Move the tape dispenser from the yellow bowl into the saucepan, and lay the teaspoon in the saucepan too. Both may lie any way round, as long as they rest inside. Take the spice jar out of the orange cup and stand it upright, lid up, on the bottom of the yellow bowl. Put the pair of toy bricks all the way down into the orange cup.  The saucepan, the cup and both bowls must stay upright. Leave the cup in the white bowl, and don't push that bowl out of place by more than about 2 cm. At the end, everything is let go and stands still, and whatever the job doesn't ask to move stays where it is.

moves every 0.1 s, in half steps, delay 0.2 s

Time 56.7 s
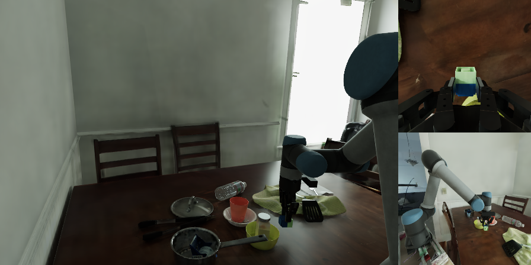C513 R586628462500600500503500400029

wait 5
R491496509
R464482534
R427462567
R390446589
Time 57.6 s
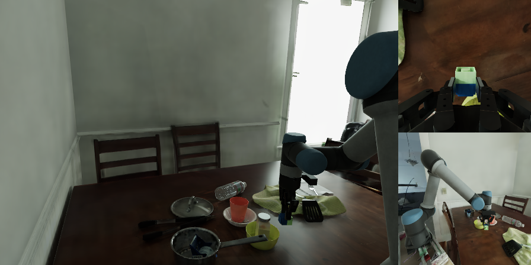C513 R584626464500600500503500400029

R365436595
R352432585
R356436565
R377448543498502500490
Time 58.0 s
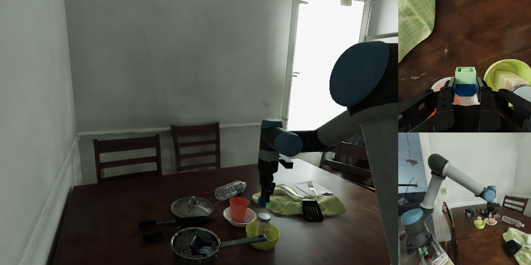C513 R562614481500600500503500400029

R417470524
R461492510
R490506501
R498508498
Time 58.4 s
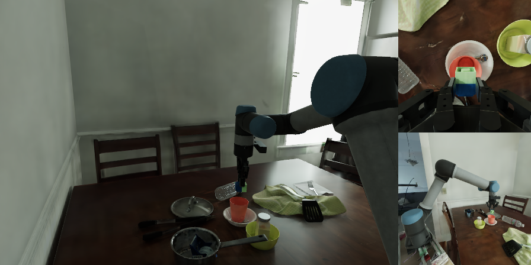C513 R545606487500600500502500400029

R498508498
R498508498
R500506498
hold
hold
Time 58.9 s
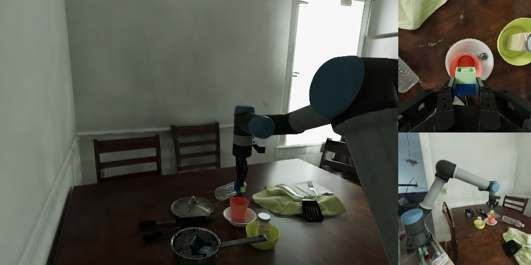C513 R545606487500600500502500400029

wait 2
R500512500
R500522500
R500532500
R500534500
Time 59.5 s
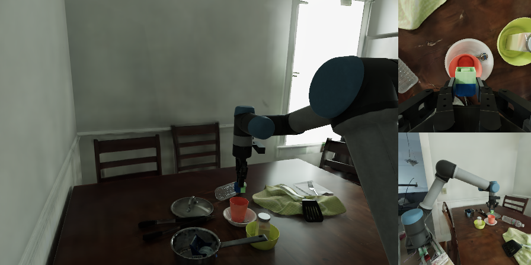C513 R545608487500600500502500400029

R500534500
R500534500
R500532500
R500530500
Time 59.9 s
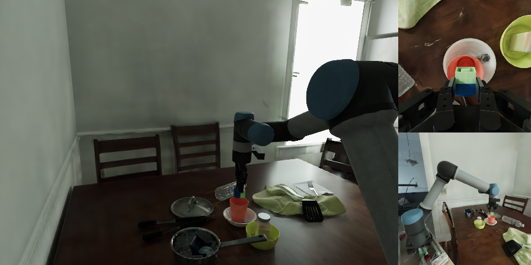C513 R545613487500600500502500400029

R500526500
R500524500
R500522498
R500520498
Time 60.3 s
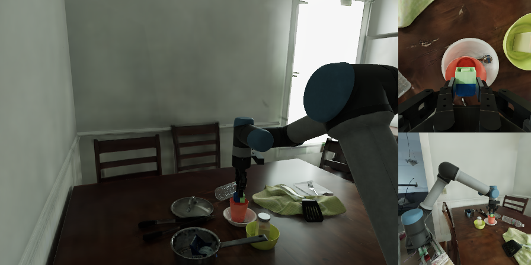C513 R545618487500600500502500400029

R500518500
R500518500
R500516500
R500514500
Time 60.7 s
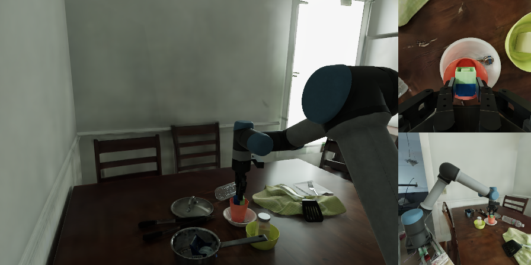C513 R545622487500600500502500400029

R500512500
R500510500
R500510500
R500510500
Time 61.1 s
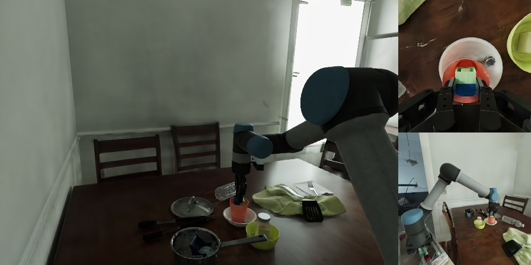C513 R545624487500600500502500400029

R500508500
R500508500
R500506500
R500508500
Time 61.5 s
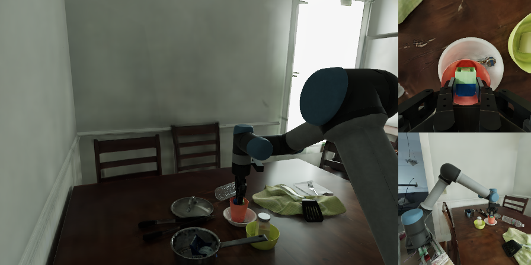C513 R545626487500600500502500400029

R500506500
R500508500
R500506498
R500508498
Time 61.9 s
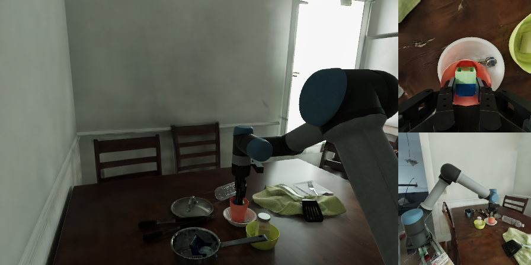C513 R545627487500600500502500400029

R500506500
R500506500
R500506500
R500506500
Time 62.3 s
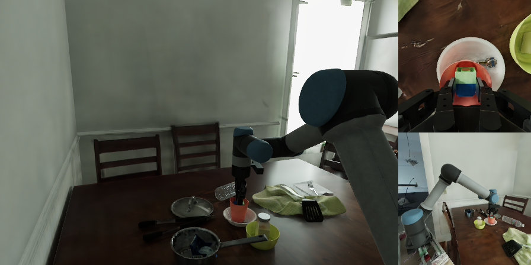C513 R545628487500600499502499400029

hold
hold
hold
hold
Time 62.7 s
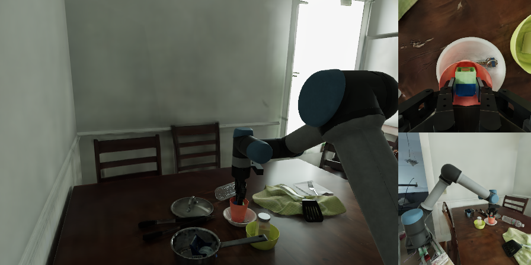C513 R545628487500600500502500400029

R500500500500500500514
R500498500500500500506
R500498500500500500506
hold
R500486500
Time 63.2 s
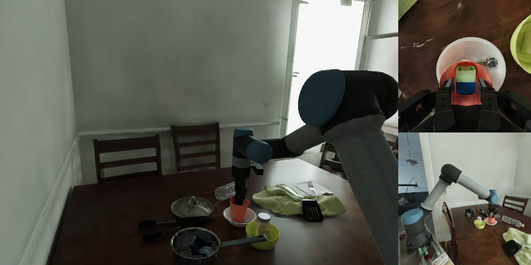C513 R545628487500600500502500400037

R500474500
R500462500
R498460502
R498458502
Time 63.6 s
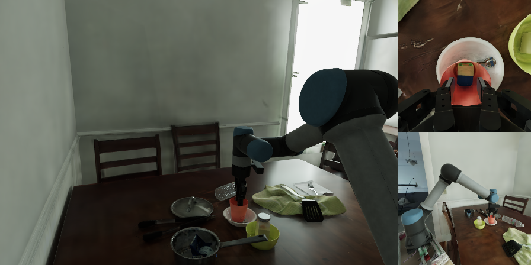C513 R545626486500600499502499400035

R498458504
R500466502
R500466504502500500540
R500462502502500500540
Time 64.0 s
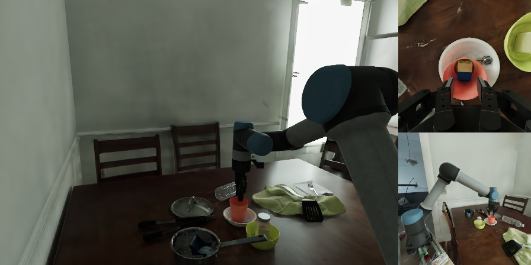C513 R545620487500600499502499400035

R500456502502500500540
R500456502502500500536
R500460502502500500524
R500472504502500500513
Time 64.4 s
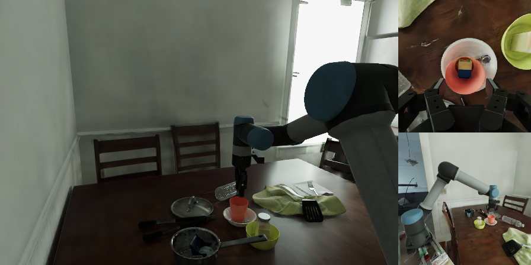C513 R545615486500600499502499400072

R500482502
R500488502
R500490502
R500492502
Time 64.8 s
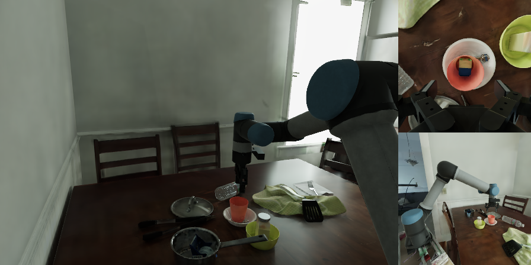C513 R545613487500600499502499400085

R500492502
R500494500
R500496500
hold
hold
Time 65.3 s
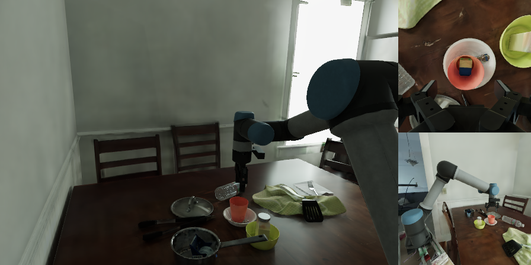C513 R545612487500600500502500400085

hold
hold
hold
hold
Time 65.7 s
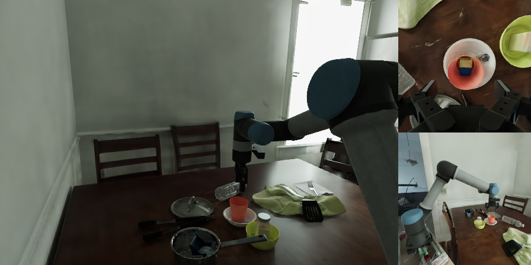C513 R545612487500600500502500400085

hold
hold
hold
hold
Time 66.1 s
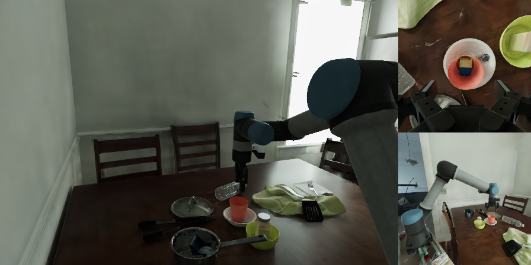C513 R545612487500600500502500400085

hold
hold
hold
hold
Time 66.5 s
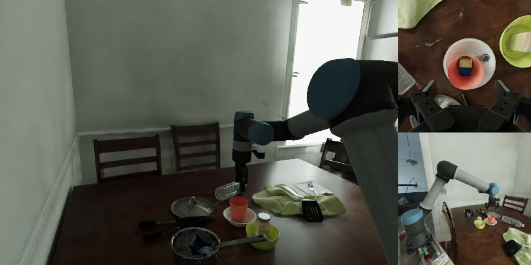C513 R545612487500600500502500400085

done
